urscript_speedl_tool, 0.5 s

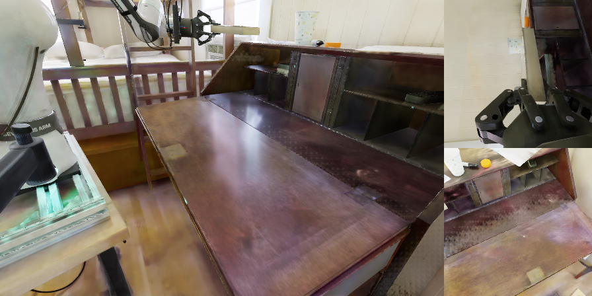R -16 -12 1060, 99 3 -15, -3 100 2, 32. Camera 296, 0 47 88, 100 0 0

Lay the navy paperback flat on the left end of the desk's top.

speedl(in_tool([-0.119, 0.016, 0.084, 0.00, -0.70, -0.01]), a=5)
rq_move(254)
